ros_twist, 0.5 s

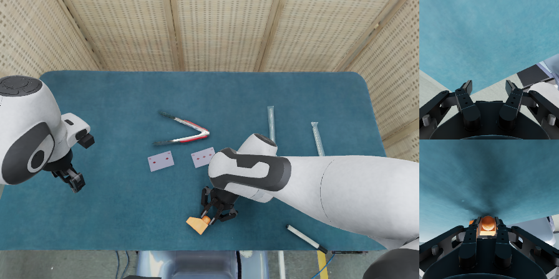R 309 -6 29, -57 41 -71, -58 -81 0, 25. L 363 382 209, -29 17 -94, -51 -86 0, 65. Camera 248 2 856, 37 1 -93, 6 -100 2

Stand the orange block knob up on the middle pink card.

right_twist: {linear: {x: 0.063, y: 0.010, z: 0.058}, angular: {x: -0.37, y: -0.36, z: -0.09}}
right_gripper: {position: 0.000}
left_twist: {linear: {x: 0.000, y: 0.000, z: 0.000}, angular: {x: 0.00, y: 0.00, z: 0.00}}
left_gripper: {position: 0.065}
